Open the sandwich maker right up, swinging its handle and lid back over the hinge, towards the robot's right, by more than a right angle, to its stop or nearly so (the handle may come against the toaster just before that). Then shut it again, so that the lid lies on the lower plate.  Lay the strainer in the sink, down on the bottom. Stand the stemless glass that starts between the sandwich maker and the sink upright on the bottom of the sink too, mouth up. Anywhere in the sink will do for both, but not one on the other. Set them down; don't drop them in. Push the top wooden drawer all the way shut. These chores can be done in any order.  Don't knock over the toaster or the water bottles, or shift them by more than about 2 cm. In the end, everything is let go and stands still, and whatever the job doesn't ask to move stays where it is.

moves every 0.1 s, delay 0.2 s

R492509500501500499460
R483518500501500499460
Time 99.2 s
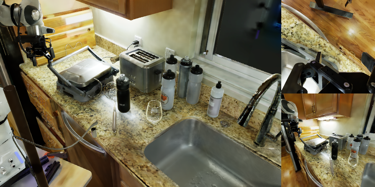C534 R371651531502598479402506518081e360538436

R476530502504501497460
R472539503505502496460
R472543503507502495460
R482533501505501495460
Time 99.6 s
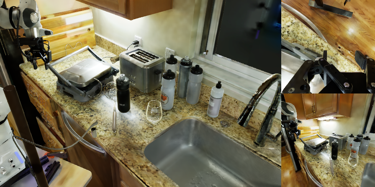C534 R364658533503598482402507518045e359539438

R485533502506502494460
R486534506507502493469
R483539508509503492479
R485531505507502494489
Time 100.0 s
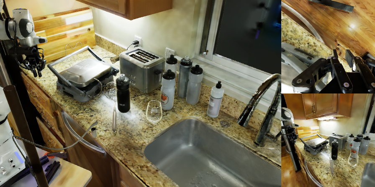C534 R359668535508599488402511519006e359540442

R484534506507502494500
R485535508508502494500
R484540511510503493500
R486532507508503495500
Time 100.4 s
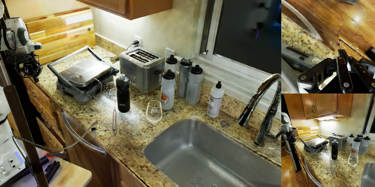C534 R354678537515599495403515521000e359542448

R485534507508503495500
R485536510508503494500
R484540512510503492500
R487532510507503495500
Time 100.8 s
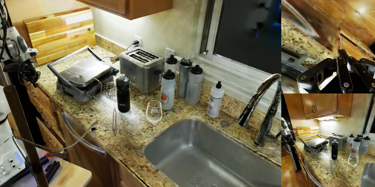C534 R350687539520598502405519524000e359544454

R486534513508503495500
R487535517509503494500
R485540520510503493500
R487533516508503495500
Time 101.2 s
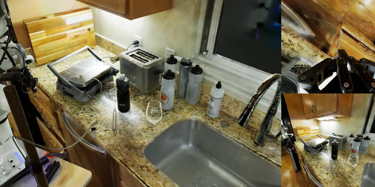C534 R346697541526596509406523527000e358549463

R485535517508503495500
R486536520509503494500
R485540523510503493500
R487533518508502495500
